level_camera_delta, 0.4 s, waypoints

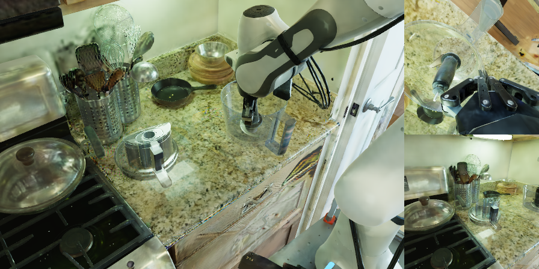R 133 644 790, 4 99 11, -24 11 -96, 6. Camera 797, 0 66 75, 100 0 0

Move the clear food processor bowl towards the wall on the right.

R613499584500467501494
